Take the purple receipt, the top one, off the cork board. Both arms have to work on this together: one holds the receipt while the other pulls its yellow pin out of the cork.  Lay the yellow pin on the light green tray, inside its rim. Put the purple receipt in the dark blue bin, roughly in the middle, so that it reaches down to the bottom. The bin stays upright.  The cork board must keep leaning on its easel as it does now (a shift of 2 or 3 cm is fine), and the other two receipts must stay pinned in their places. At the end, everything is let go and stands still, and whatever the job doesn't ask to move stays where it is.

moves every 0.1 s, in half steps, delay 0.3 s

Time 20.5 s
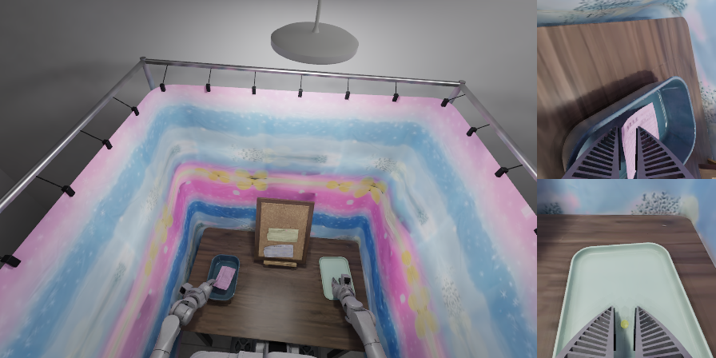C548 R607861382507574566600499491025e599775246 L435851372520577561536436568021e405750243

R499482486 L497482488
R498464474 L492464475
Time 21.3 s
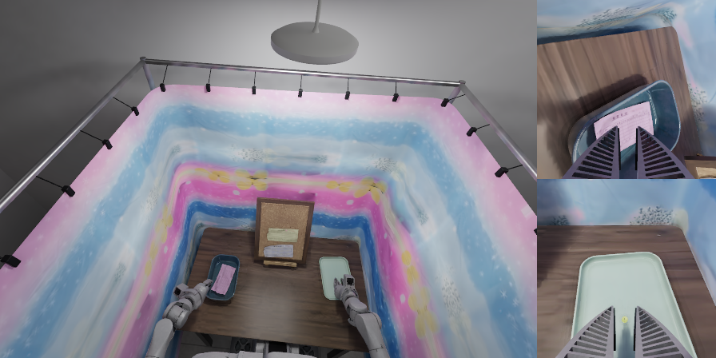C548 R606848377507574567599500490025e600773240 L432838367520576561536436568021e403743235

R499504494 L502502496
R500502496 L502500498
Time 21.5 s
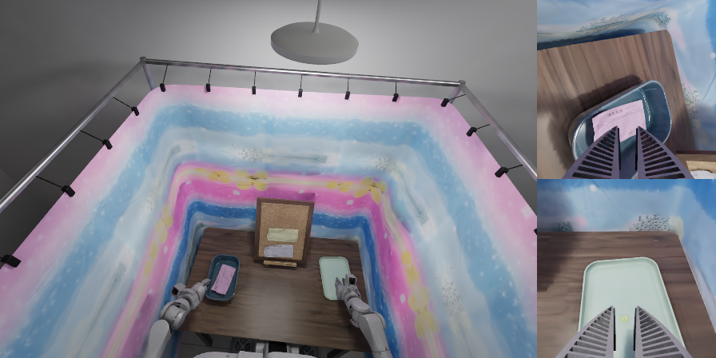C548 R606842375507574567600500490025e601773238 L432832365520576561536436568021e403741232

R500502496
hold
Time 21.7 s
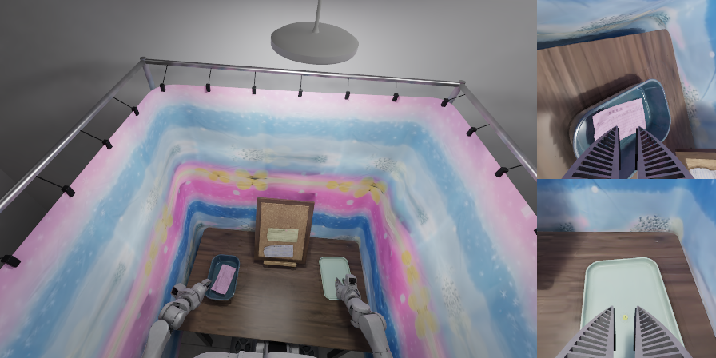C548 R606841374507574566600499490025e601772238 L432831364520577561536436568021e403740231

hold
hold
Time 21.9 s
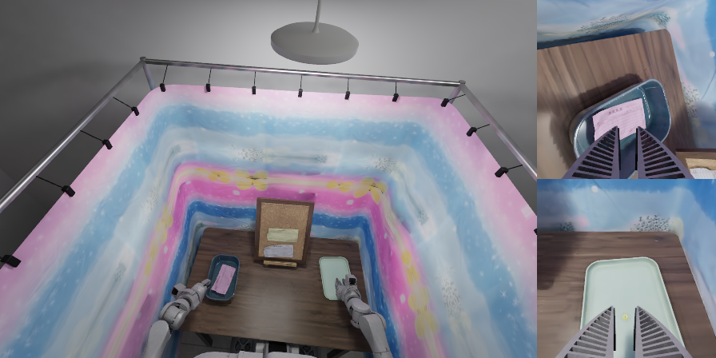C548 R606841374507575566600500490025e601772238 L432831364520577561536436568021e403740231

hold
hold
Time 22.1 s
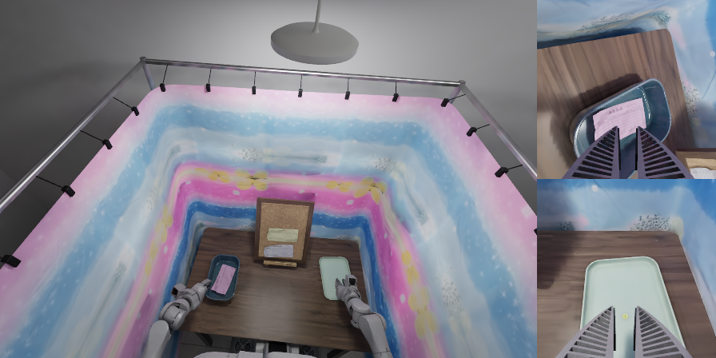C548 R606841374507575566600500490025e601772237 L432832364520577561536436568021e403740231

hold
hold
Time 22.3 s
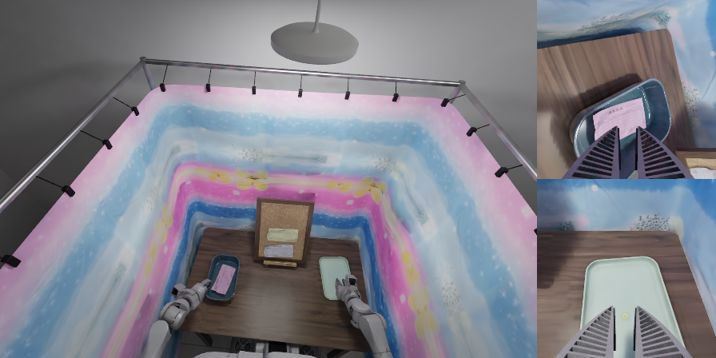C548 R606841374507575566600500490025e601772237 L432831364520577561536436568021e403740231

hold
hold
